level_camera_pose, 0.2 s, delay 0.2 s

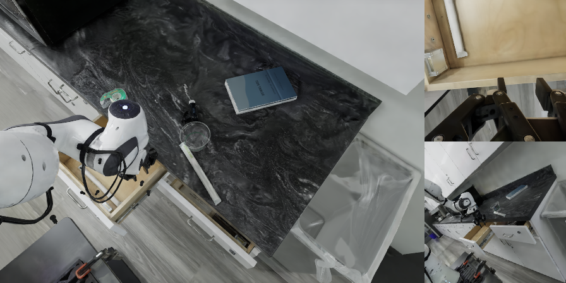R -238 862 315, -12 99 -10, 76 16 63, 40. Camera 843, 0 89 45, 100 0 0
R440716329488599490576516563040

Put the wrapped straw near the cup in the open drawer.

R471700321497600496583505555040
